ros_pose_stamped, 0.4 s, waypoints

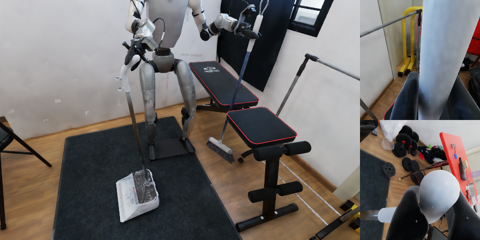R 443 -248 878, 80 -44 -39, 4 -62 78, 22. L 325 355 925, 84 51 -18, 52 -85 3, 26. Camera 1138 -258 1160, -75 23 -62, 27 96 3
right_pose: {position: {x: 0.4431, y: -0.2476, z: 0.8780}, orientation: {x: 0.807, y: 0.214, z: 0.398, w: 0.380}}
right_gripper: {position: 0.0225}
left_pose: {position: {x: 0.3254, y: 0.3555, z: 0.9248}, orientation: {x: -0.737, y: -0.218, z: -0.618, w: 0.164}}
left_gripper: {position: 0.0261}

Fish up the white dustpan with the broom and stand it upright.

right_pose: {position: {x: 0.4518, y: -0.2314, z: 0.8720}, orientation: {x: 0.805, y: 0.219, z: 0.392, w: 0.389}}
right_gripper: {position: 0.0000}
left_pose: {position: {x: 0.3328, y: 0.3838, z: 0.8981}, orientation: {x: -0.738, y: -0.249, z: -0.598, w: 0.191}}
left_gripper: {position: 0.0000}
